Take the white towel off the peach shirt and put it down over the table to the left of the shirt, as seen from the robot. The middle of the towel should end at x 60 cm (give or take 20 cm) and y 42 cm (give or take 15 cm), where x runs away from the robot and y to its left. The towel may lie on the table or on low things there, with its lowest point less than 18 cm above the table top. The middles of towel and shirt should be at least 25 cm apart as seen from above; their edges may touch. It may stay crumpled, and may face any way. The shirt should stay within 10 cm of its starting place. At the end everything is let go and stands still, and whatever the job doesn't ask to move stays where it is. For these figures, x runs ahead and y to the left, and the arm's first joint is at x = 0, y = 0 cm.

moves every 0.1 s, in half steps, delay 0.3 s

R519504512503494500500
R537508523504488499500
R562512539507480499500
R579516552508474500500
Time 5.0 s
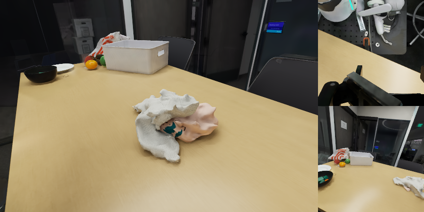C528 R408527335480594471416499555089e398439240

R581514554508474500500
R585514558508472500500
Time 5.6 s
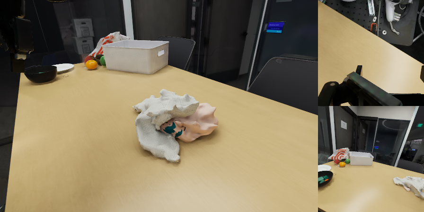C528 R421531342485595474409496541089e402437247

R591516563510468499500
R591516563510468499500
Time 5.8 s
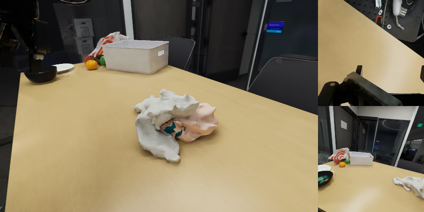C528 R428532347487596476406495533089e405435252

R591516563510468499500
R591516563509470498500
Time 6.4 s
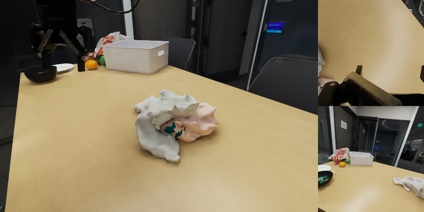C528 R446537359492598480401494511089e412434264

R594522563509468498500
R593522562509468498500
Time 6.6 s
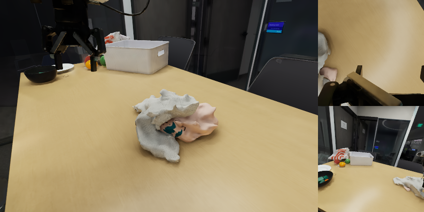C528 R450538362493598482400494505089e414434267

R593524562510468499500
R594524563511468498500
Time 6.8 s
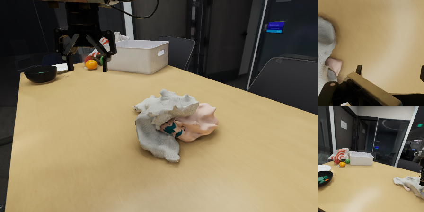C528 R456540366494599484400494498089e417434271

R594524563511470498500
R593526562510468496500
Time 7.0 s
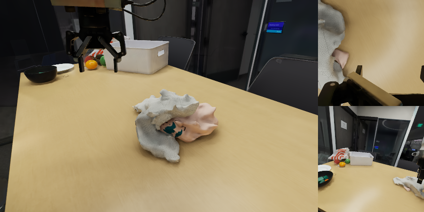C528 R462542370495599486401494490089e419435275

R593528562510468496500
R593530562510468496500
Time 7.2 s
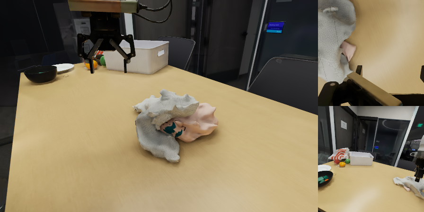C528 R468544373496599488402494483089e422436279

R592532560510468496500
R586530557509470498500
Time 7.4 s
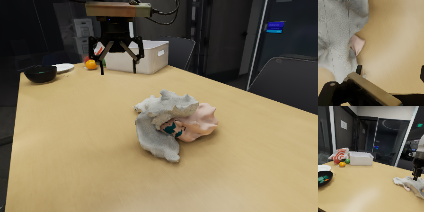C528 R475546378497600491404495474089e425438284

R576526552509474498500
R565522546507478499500
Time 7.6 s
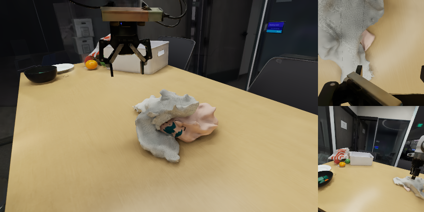C528 R481549382498600493406496467089e428439288

R550514538507484499500
R541512533507486499500
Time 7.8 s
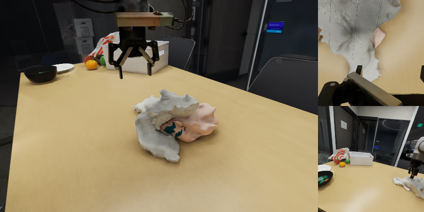C528 R486551385499600495408497461089e431441291

R535508530507488499500
R531508526507488499500
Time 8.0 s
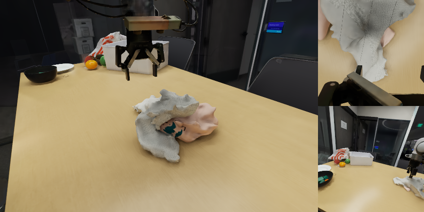C528 R489553387499600495409497458089e433442293

R530506524506490500500
R528506523506490500500
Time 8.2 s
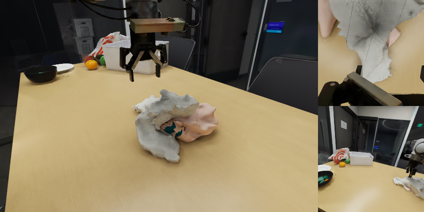C528 R491554388500600496411498455089e434443295

R528506523506490500500
R526506523506492500500
